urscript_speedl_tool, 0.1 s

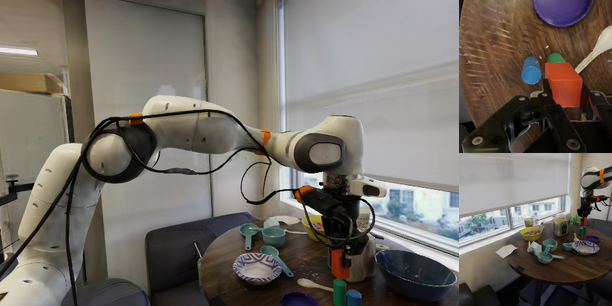R 268 309 531, 1 100 1, -19 -1 98, 30. Camera 439, 0 7 100, 100 3 0

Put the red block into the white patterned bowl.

speedl(in_tool([0.200, 0.150, -0.011, -0.03, 0.01, 0.72]), a=5)
rq_move(255)
